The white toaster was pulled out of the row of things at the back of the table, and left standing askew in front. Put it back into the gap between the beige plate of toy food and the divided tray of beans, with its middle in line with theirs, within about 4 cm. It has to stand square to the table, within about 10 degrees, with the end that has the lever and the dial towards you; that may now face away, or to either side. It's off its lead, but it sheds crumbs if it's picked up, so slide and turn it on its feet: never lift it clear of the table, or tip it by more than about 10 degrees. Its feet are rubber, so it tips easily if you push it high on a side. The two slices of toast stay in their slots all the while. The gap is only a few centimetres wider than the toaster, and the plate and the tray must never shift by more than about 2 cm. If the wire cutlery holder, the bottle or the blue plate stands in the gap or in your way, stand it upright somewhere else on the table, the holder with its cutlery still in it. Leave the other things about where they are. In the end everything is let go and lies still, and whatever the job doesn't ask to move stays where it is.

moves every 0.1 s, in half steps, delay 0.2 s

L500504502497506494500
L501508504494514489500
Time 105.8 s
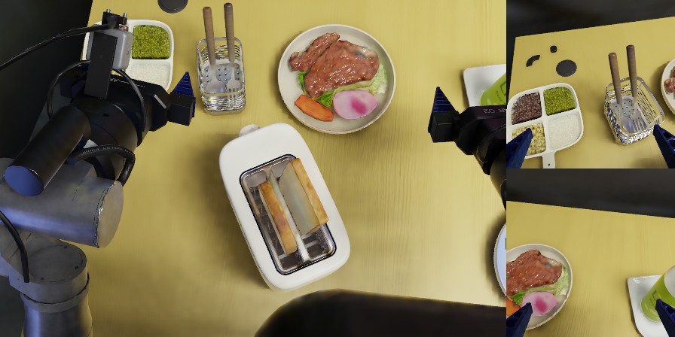C575 R570663324496555584600498506104e569662218 L460666332519556581597501476104e438663227

L496516509486522482500e422478529
L498524513479528476500e411468544
L500528520466520484500
L512526522455512490500
L536524526455498500500
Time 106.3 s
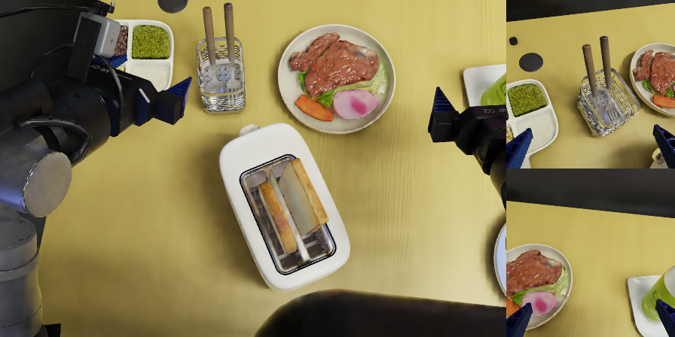C575 R570663324496555584600498506104e569662218 L462671333542562567590482460104e427659234

L544532528454484515500
L560542525466474525500
L562550527477466531500e554470569
L566560516490466531500e554480547
L554560516501464535500
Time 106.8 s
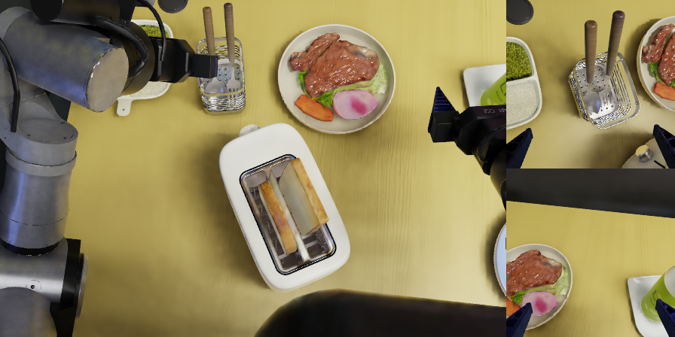C575 R570663324496555584600498506104e569662218 L472680340527585545596478483104e433650258

L546548505501474524500
L533532504501484516500
L509516504502490508500e507490513
L506506499e492490510
L494498503
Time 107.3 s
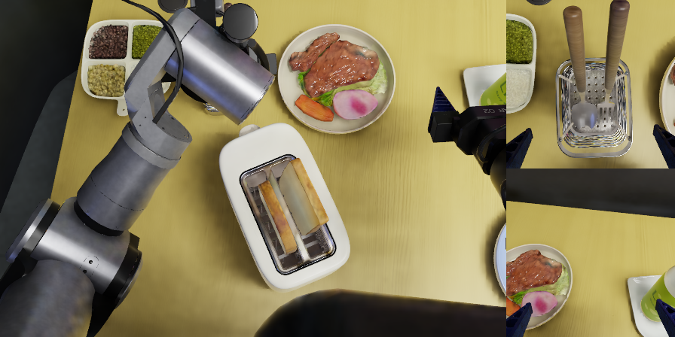C575 R570663324496555584600498506104e569662218 L483692343497588547600499508104e446648265

hold
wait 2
L502512508
L501524514
L496542519
L495554525e494490509
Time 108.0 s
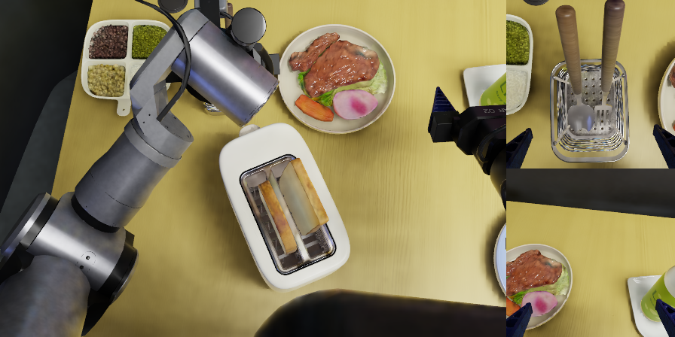C575 R570663324496555584600498506104e569662218 L483693344497588547600499509104e446647266

L494552522e494488511
L492542520
L496530513
L497520507
L498508502500502500460
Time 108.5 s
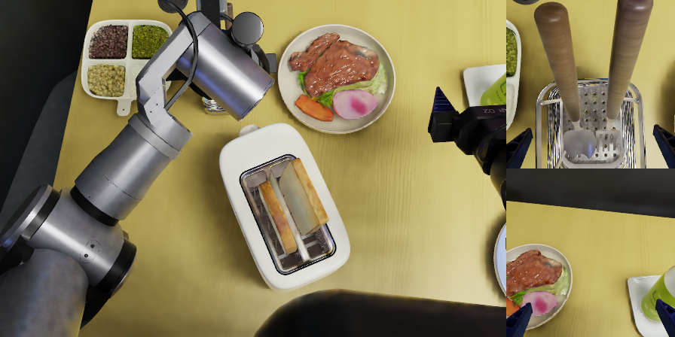C575 R570663324496555584600498506104e569662218 L482704350496588547600499509104e446645268

L500502500500502500460
L500502498498500500471
L500502498498500500487
L498502498500500502487
L498504498500500502487
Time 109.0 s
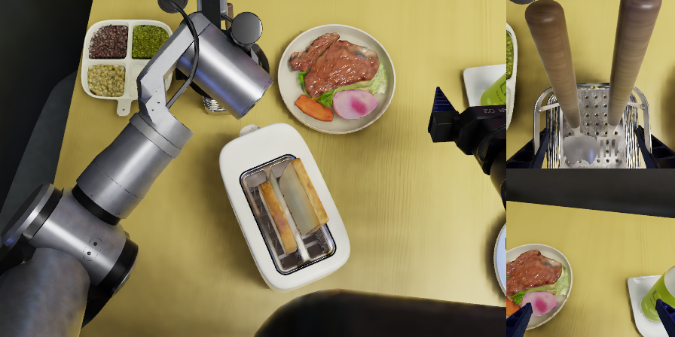C575 R570663324496555584600498506104e569662218 L482706351497588547600499508074e446645268

L500490498
L500476498
L500450502e485480517
L502428508e482474524
L502436510
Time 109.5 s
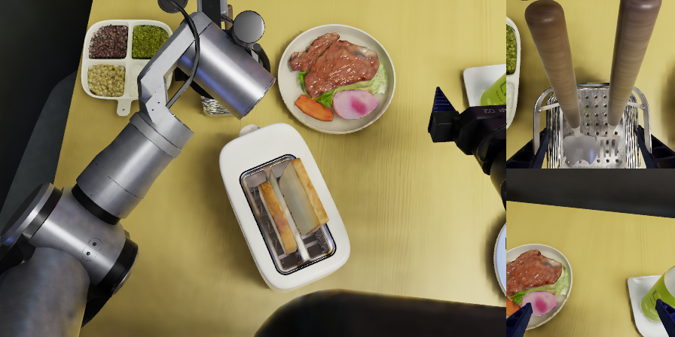C575 R570663324496555584600498506104e569662218 L482703349496589546600500508074e446645269

L505456507
L499476506
L501488506
L501494504
L501494504
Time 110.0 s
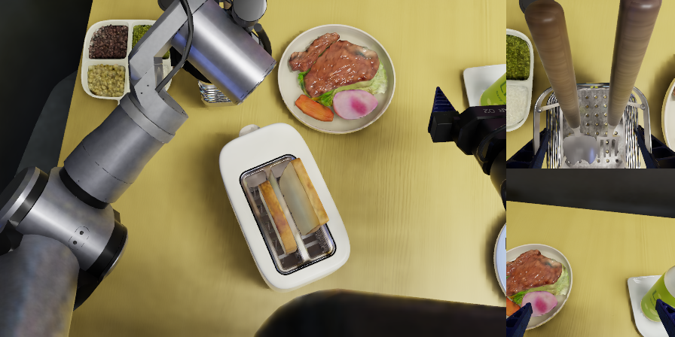C575 R570663324496555584600498506104e569662218 L482693350496588546600500508074e444641272

L501494504
L500496502
hold
hold
hold
hold
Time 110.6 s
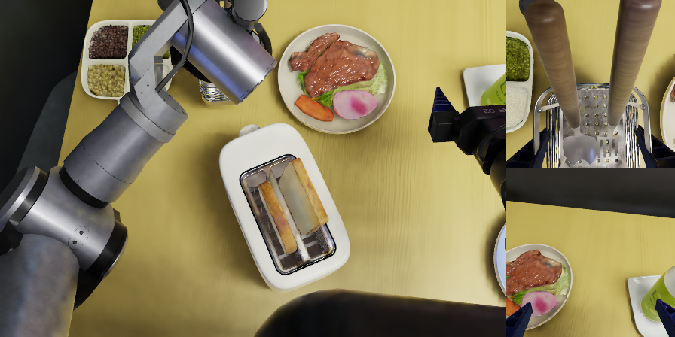C575 R570663324496555584600498506104e569662218 L482692350496588547600500508074e443641271

L488498490
L475498478500498500490
L451500456498494498490
L436498441500492498490
L424498435500492500490
L424498431500492500490
L416498433500492500490e416504445
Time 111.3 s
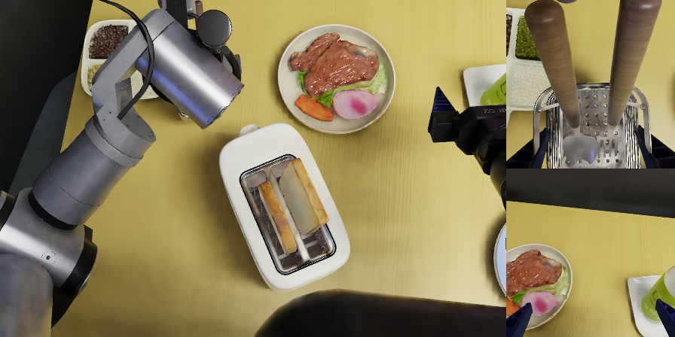C575 R570663324496555584600498506104e569662218 L471691341494588547599500513074e433645265

L414502435500492500490e414494443
L409504442500492500490
L412508444500492498490
L407514451500490500490
L408522455500490500490
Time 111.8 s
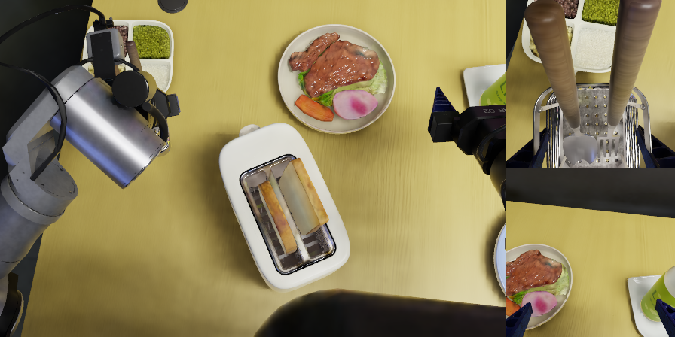C575 R570663324496555584600498506104e569662218 L448691325491588546598500521074e413646250

L418532463500492500490e446476433
L428540467498494500490e458478441
L451544477
L469546486
L484538493
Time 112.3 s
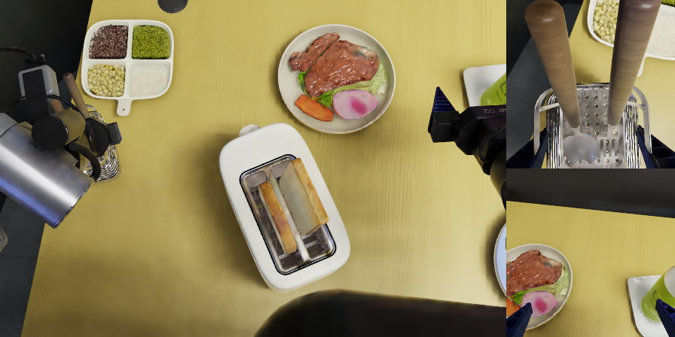C575 R570663324496555584600498506104e569662218 L427698315488588546596499527074e400642233

L495530495
L501520496
L501512496
L501508496500498500530
L502506498500498500530
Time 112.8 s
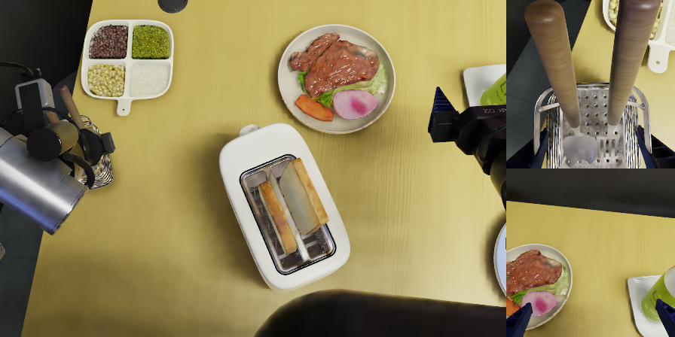C575 R570663324496555584600498506104e569662218 L424705315487588545596500528074e400643230

L501506496498500500521
L501506496
L501504496
hold
hold
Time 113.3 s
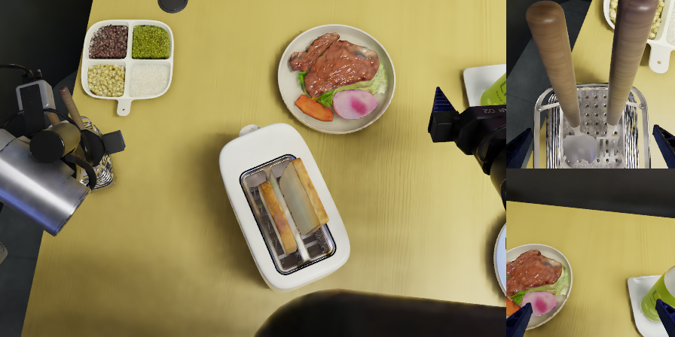C575 R570663324496555584600498506104e569662217 L424705314486588546596500529103e400643229

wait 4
R498504500502498500500 L504494489
R496506499504496499500 L506486478
R493514495507492497500e541496458 L512470459
R489520496511488496500e554492443 L516458444
R486532492513484493484 L530468431503504493484
R484536493515482493484 L541480425502506487484
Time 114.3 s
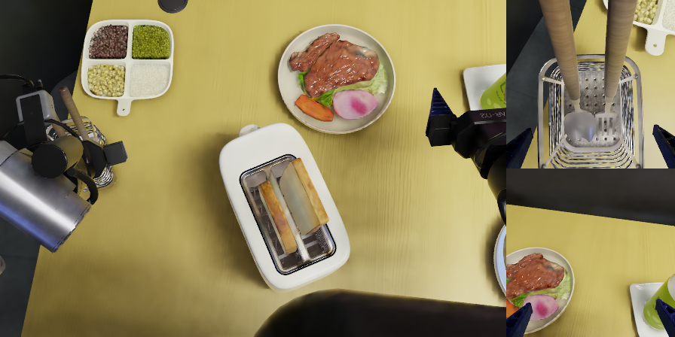C575 R569663324493550586599496510104e573662211 L427702308486588545596500529103e399642225

R473550489520478498468e539478419 L560506421499512476469
R462564485523474504476e554466418 L577524424500516467476
R447588478517476515464 L583534423492520461464
R435594480511478526475 L593532431485524456475
R429598481496480533464 L584530441476522460464e497494494
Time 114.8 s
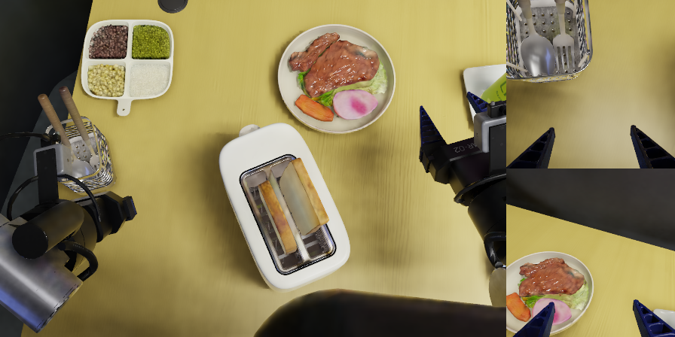C575 R560674322475531592595492529060e584657195 L443702288511589544596480518059e397639209

R428596483485484538475 L587530445470524461476e501510524
R424586486475484539470 L591526452465522464471
R424580486470482534481 L586526451457522469482
R460550493481488518495 L548514476477512484495
R464550493475486517500e538444615 L546516477475510488500
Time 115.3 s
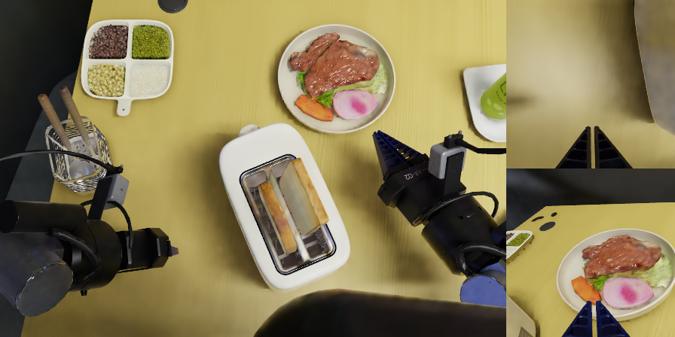C575 R541696318451525583586529542003e602648204 L468709272551585513585448508003e397639211

R473536495479490516500 L537510479480508492500
R467538496480488514500 L550514476475510488500
R472534493480490514500 L535510479480506492500
R466538492474488515500 L543512480476506490500
R455548490462486524500 L559516470465510486500
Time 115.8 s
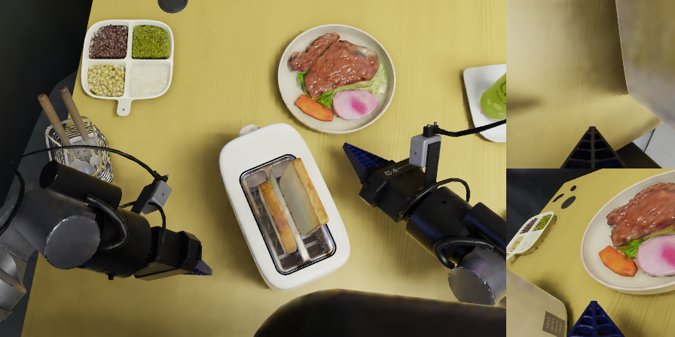C575 R531706317438531572575553541000e610637230 L481712265561578489579440512000e403646223

R460540491471486518500 L555514477471508489500
R477528496481490510500 L532510488481504496500
R489514498491496504500 L513506493491502498500
R498504500 L504502499
hold
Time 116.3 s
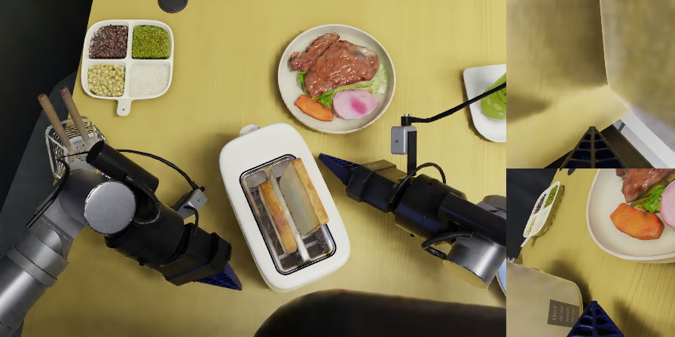C575 R523715315427536558561572531000e603632248 L492715259566568469575437521000e411652231

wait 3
R495500497496498501500 L505500503496498499500
R489500494491498504500 L509500506493496495500
R476500490481496508500 L521500512490490492500
R467502486475494509500 L529500513486486489500
R464498493473490507500 L532500510485480487500
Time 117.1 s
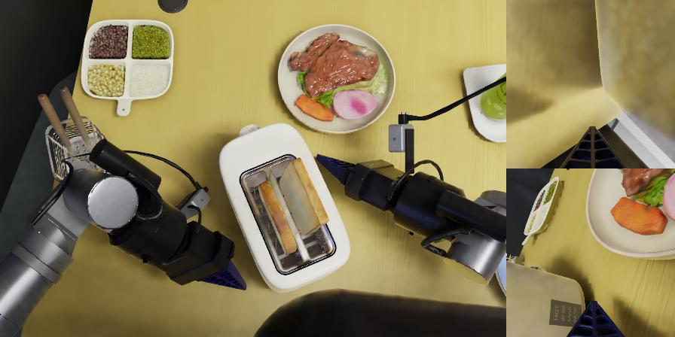C575 R521715314426538555559576527000e602630251 L494715260569565468573436526000e413653232

R462498495469488506500 L532500506485476487500
R464496503468486502500 L530500498486472489500
R459494500467484500500e450474548 L532498498490468490500
R456494496467484498500e449478540 L534494498492464491500
R456494496467488496500 L534494498495464493500
